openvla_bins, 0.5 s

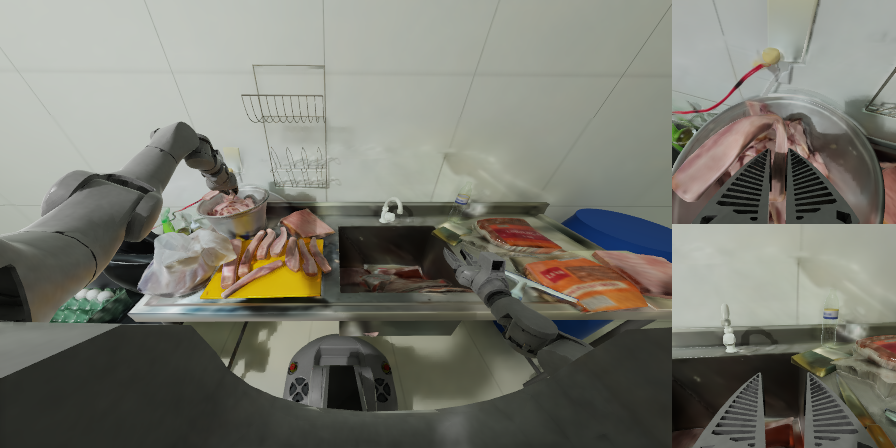R 457 109 725, 8 -39 92, 100 5 -7, 54. L -476 -144 861, -24 20 95, 94 -19 27, 19. Base. Camera 608, 1 -82 -57

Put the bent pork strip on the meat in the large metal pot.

128 128 128 128 128 128 118 128 128 128 128 128 128 0 146 136 130
